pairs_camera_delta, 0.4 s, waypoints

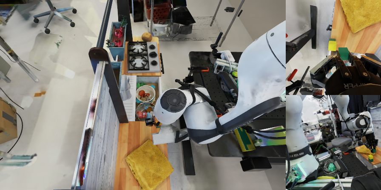R 75 136 760, -3 35 93, -99 14 -8, 30. Camera 815, 0 -54 -84

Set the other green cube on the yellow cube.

position x=+34 y=-7 z=+10 rotation rx=+0.2 ry=+1.4 rz=+2.8 grip=-29
